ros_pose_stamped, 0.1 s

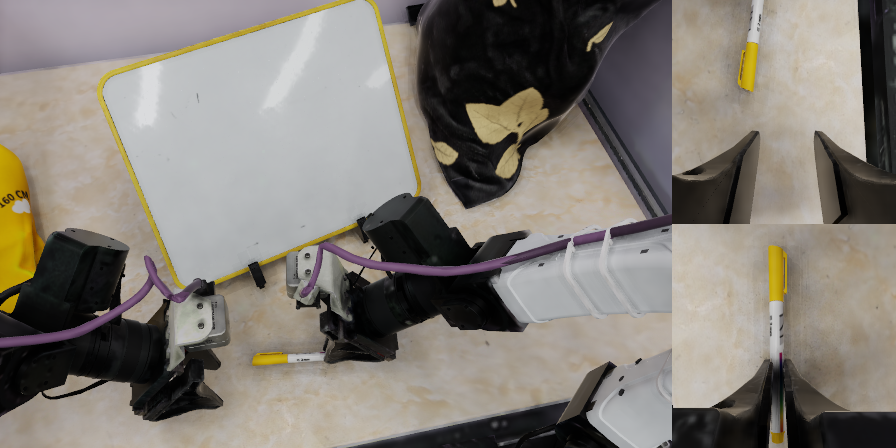R 173 -61 38, 9 77 -63, 99 -16 -6, 9. L 155 71 62, -5 -79 -61, -100 3 4, 40. Camera -113 -7 717, 56 -12 -82, -20 -98 0
right_pose: {position: {x: 0.1729, y: -0.0611, z: 0.0382}, orientation: {x: -0.695, y: -0.577, z: -0.310, w: 0.297}}
right_gripper: {position: 0.0091}
left_pose: {position: {x: 0.1551, y: 0.0713, z: 0.0625}, orientation: {x: 0.630, y: -0.638, z: 0.293, w: 0.332}}
left_gripper: {position: 0.0396}

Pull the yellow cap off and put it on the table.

right_pose: {position: {x: 0.1696, y: -0.0490, z: 0.0544}, orientation: {x: -0.626, y: -0.631, z: -0.317, w: 0.331}}
right_gripper: {position: 0.0000}
left_pose: {position: {x: 0.1697, y: 0.0559, z: 0.0671}, orientation: {x: 0.633, y: -0.624, z: 0.323, w: 0.324}}
left_gripper: {position: 0.0399}
